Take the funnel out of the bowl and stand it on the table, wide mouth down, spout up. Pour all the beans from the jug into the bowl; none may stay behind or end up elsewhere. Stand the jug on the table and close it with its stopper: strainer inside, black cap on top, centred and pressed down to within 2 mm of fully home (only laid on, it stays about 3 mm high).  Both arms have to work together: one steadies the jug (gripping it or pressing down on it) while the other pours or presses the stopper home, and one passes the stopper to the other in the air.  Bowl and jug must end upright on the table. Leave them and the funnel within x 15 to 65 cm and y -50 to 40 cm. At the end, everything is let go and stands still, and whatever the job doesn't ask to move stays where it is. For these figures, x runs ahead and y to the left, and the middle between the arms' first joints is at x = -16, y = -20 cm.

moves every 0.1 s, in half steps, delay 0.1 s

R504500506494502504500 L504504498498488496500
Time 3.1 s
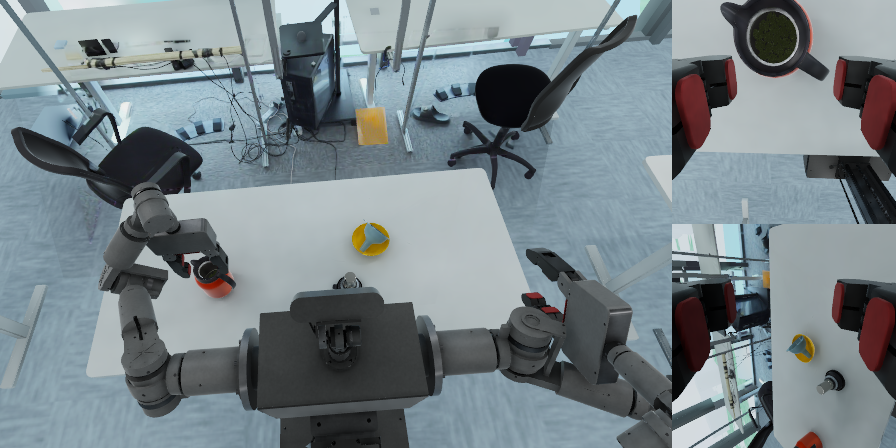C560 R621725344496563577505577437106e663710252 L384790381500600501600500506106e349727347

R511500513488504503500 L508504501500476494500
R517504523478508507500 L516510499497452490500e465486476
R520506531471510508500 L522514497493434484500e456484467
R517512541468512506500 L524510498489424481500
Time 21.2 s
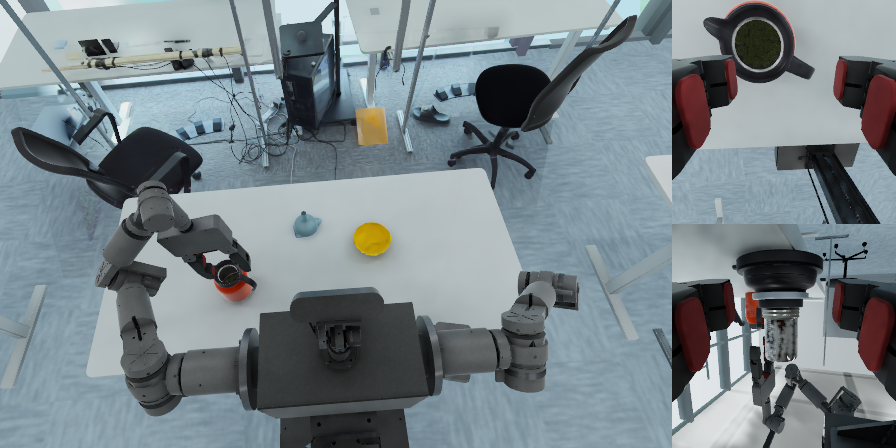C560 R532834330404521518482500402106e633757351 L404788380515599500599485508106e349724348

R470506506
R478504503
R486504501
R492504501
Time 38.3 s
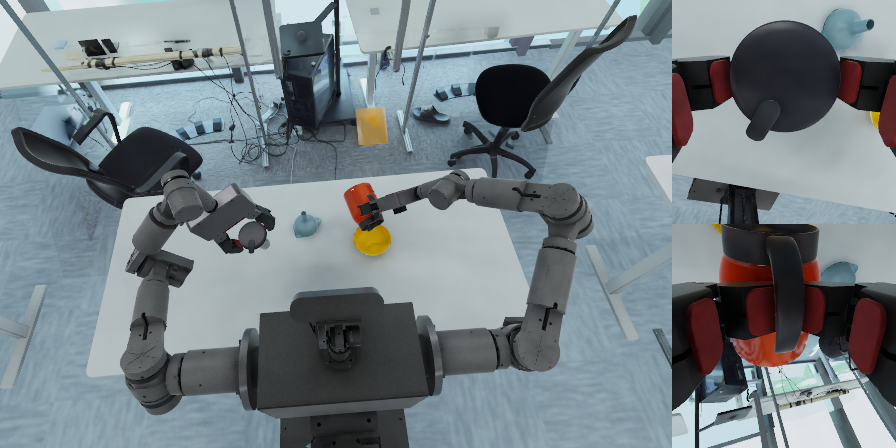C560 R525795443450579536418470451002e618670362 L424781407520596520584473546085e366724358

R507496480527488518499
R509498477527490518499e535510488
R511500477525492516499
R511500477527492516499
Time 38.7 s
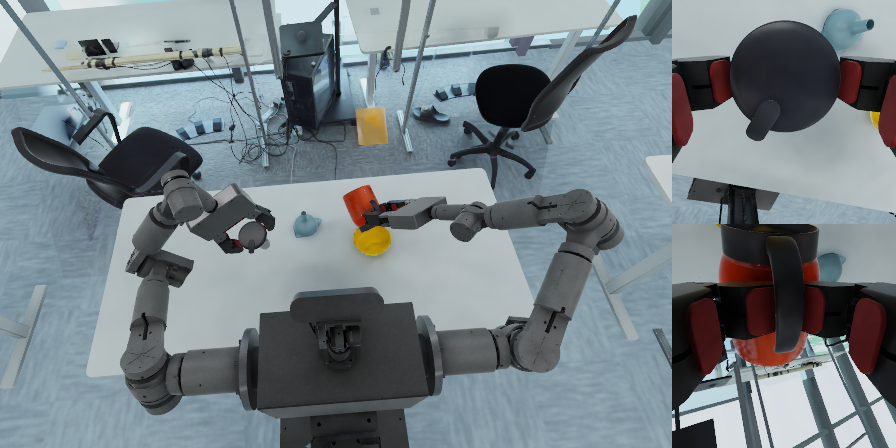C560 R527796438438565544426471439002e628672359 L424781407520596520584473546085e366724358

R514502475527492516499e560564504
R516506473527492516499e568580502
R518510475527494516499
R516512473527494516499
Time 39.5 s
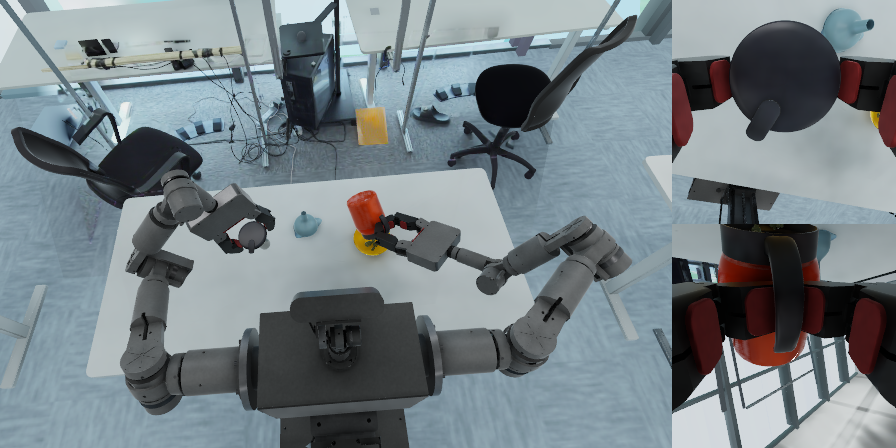C560 R533800428423529556438485423002e643704361 L424781407520596520584473546085e366724358

R512518469527496516499
R512522469527496514499
R510522471527498514499
R512522475527500516499
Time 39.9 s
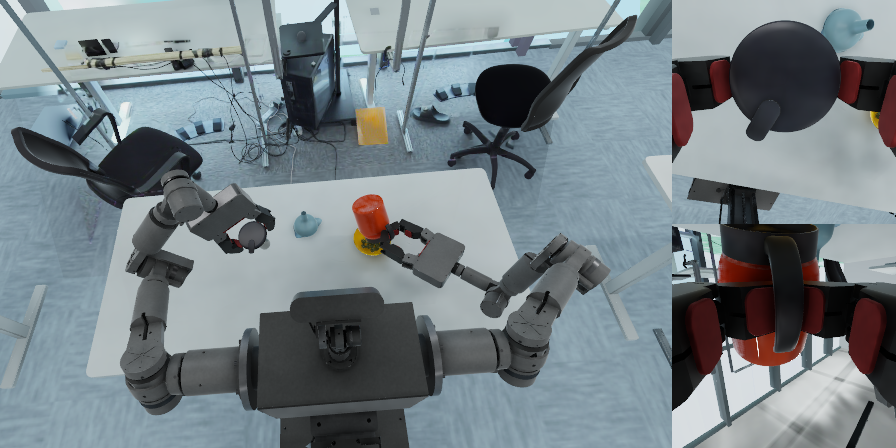C560 R537805424420510559441496419002e641727361 L424781407520596520584473546085e366724358

R509518481523500513499
R505516482517498511499
R503512490512498507499
R501506492508500504499
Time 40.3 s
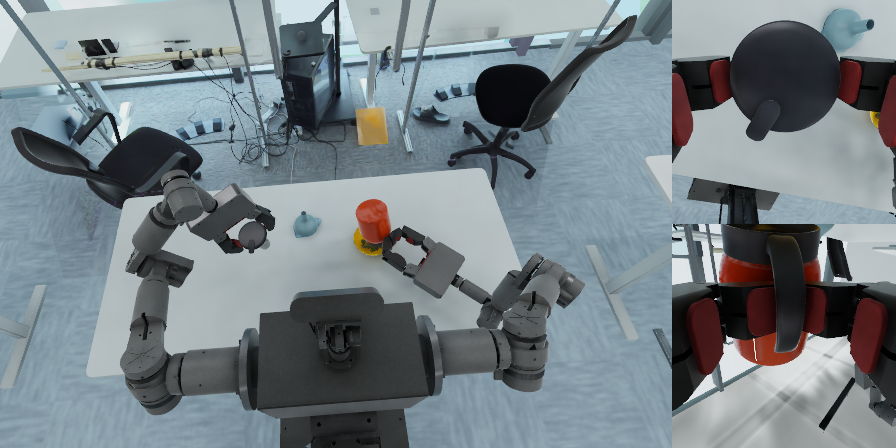C560 R539809420419495558442504419002e635746358 L424781407520596520584473546085e366724358

R500504494506500504499
R500502496504500504499
hold
hold
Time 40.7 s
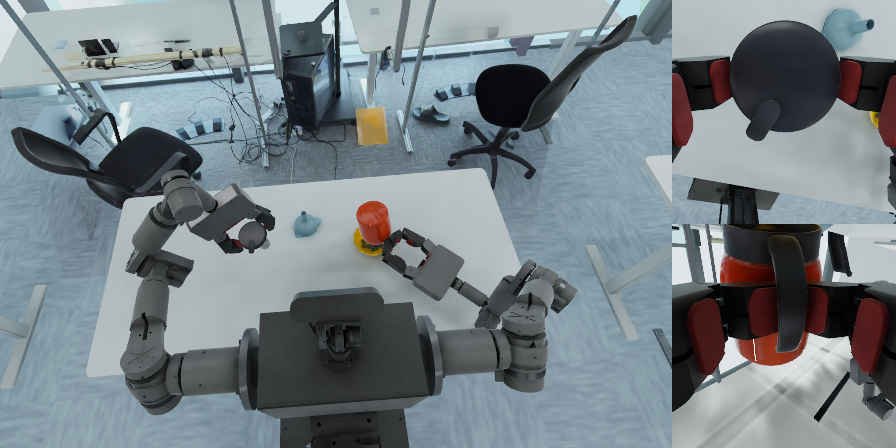C560 R539810420419491558441506419002e633752356 L424781407520596520584473546085e366724358

hold
hold
R500490502498500500499
R500482502496500500499
R497474508492500494499
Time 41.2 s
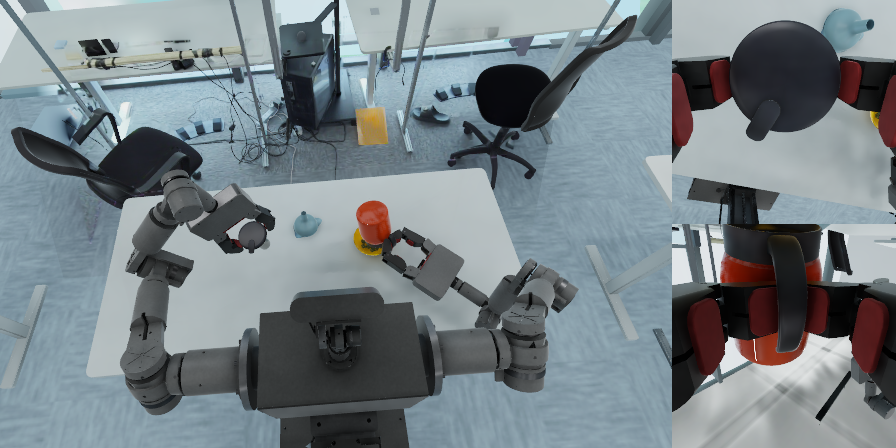C560 R539808420419491558441505419002e634749357 L424781407520596520584473546085e366724358

R495470514487500489499
R493466518483500485499
R495464520481500481500
R495466520481498481500
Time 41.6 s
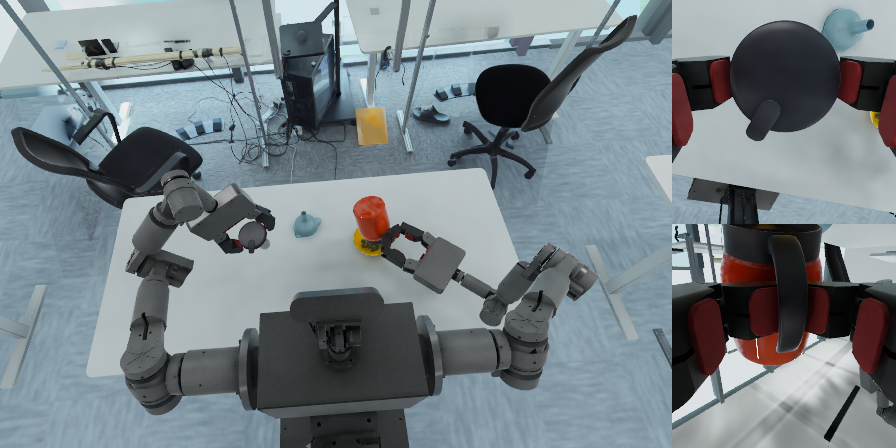C560 R537803422419504558442501419002e640731361 L424781407520596520584473546085e366725358

R495468520481500481500 Le508510501
R495472520479500481500 Le508510501
R493474518479500483500
R493474518477502483500
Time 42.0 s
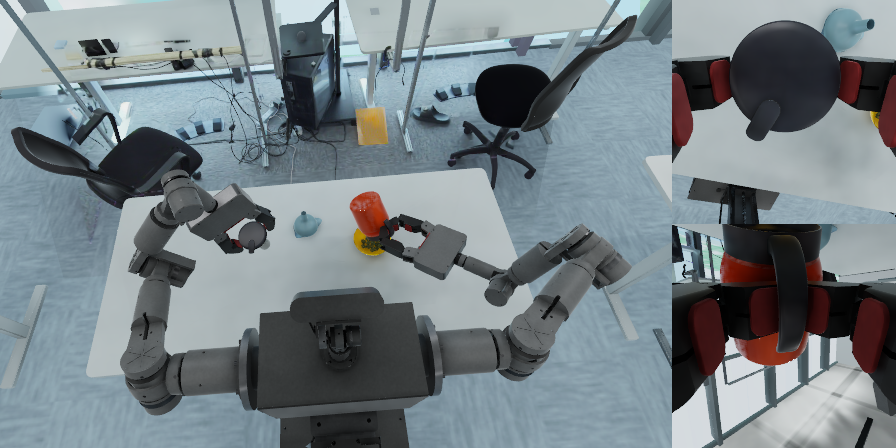C560 R536797425420524556442496419002e646706359 L424781407520596520585473546085e367725358

R493476516475502482500
R493474514473502482500
R493474516469504480500
R489476513467506480499
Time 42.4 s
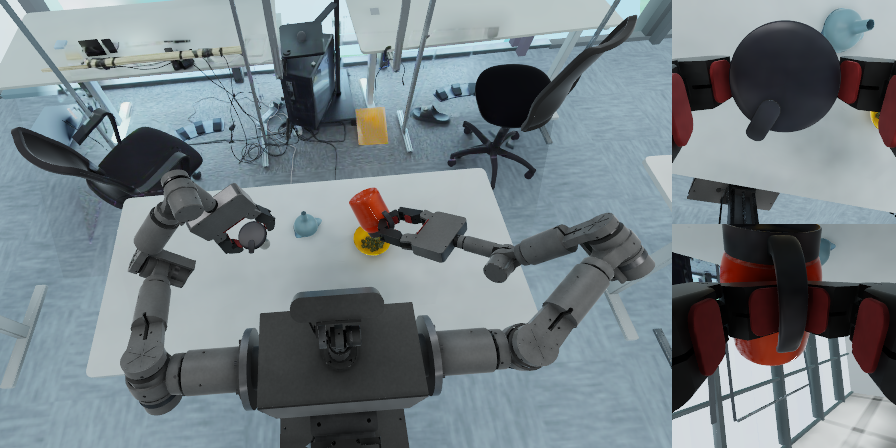C560 R536792429426544551439487422002e646684353 L424781407520596520584473546085e367725358

R489474511465508480499
R492478507467510482499
R494482506469510484499
R492486505473510486499
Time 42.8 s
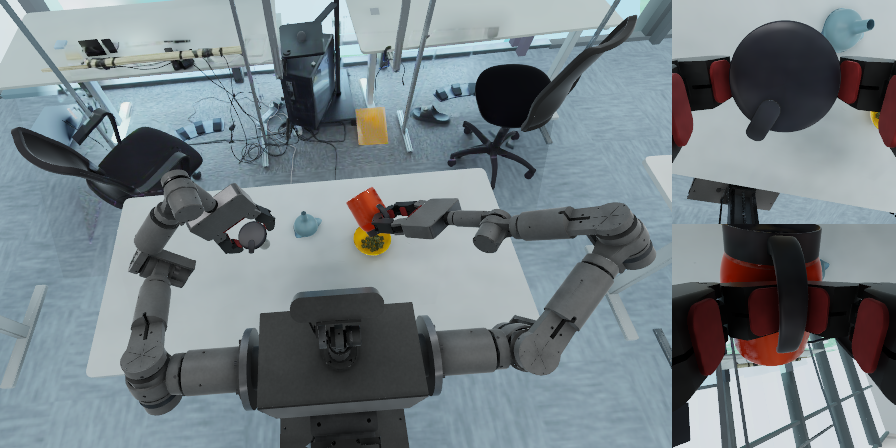C560 R532787429436565541432476431002e640669349 L424781407520596520584473546085e367725358

R496490506473512486500
R492490499467518484500
R488490493461522484500
R485490491459528481500
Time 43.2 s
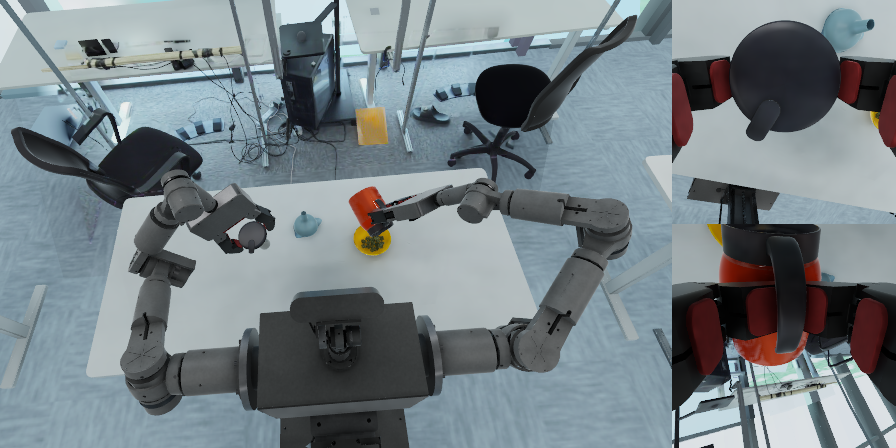C560 R532784431448579532422470445002e635669353 L424781407520596520584473546085e367725358

R481490489457534481500
R481494483459538481500e362468527
R479494479463540482500e357474517
R480498475467546482500
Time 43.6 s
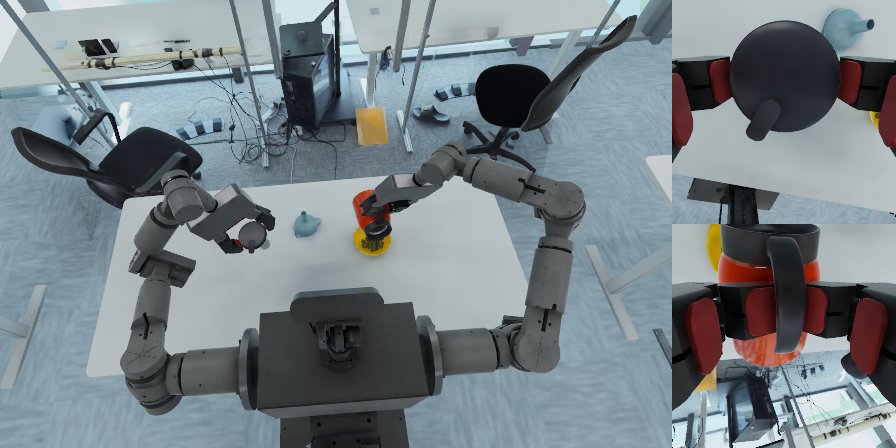C560 R528782430465592518408470477002e611665360 L424781407520596520584473546085e367725358

R478500473469550484500
R474506464471560484500
R471510458471570484500e358524491
R461514449475582490500e383520481
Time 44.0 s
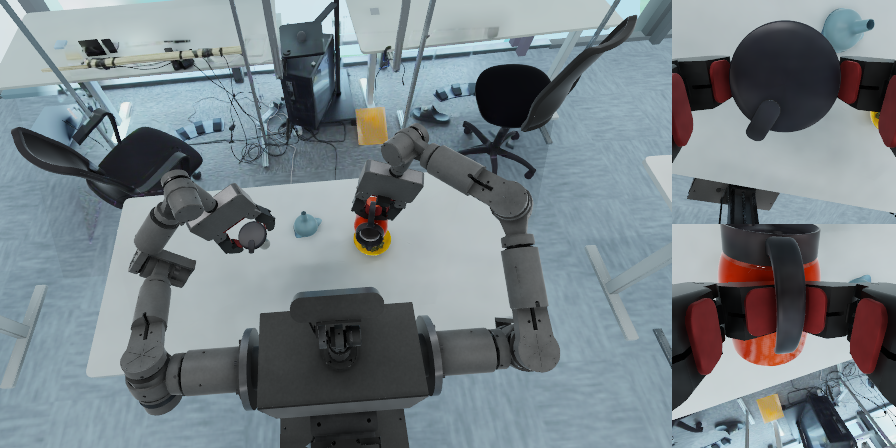C560 R523782425482598508405480522001e585665362 L424781407520596520584473546085e367725358

R457518443478590495500
R452522441482590503500
R450524443487586509500
R447524447489580517500
